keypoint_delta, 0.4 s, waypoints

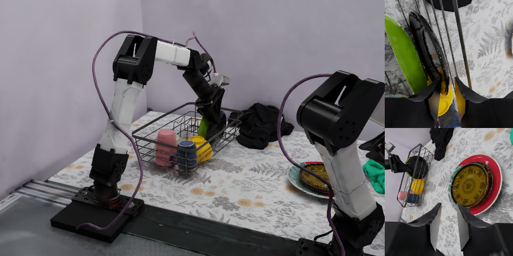R 456 398 826, -14 26 95, 66 75 -11, 26. L 83 449 1168, 57 81 10, 66 -38 -65, 22. Camera 579, 0 38 92, 100 0 0

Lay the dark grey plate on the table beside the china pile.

R500500500503503500497497500 L500499501485508513514491485
